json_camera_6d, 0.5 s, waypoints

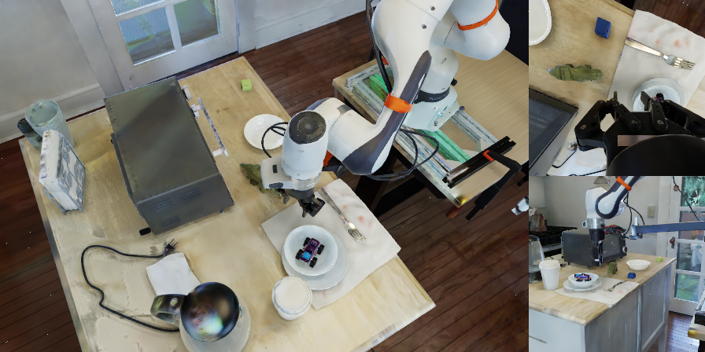R 82 79 1043, 0 50 87, 78 54 -31, 57. Camera 1015, 1 -53 -85
{"arm": {"position": [0.082, 0.079, 1.043], "rotation": [0.624, -0.680, 0.385, 0.782, 0.540, -0.312], "gripper": 0.057}}

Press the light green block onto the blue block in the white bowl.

{"arm": {"position": [0.029, -0.088, 1.148], "rotation": [0.795, -0.514, 0.322, 0.606, 0.675, -0.420], "gripper": 0.056}}
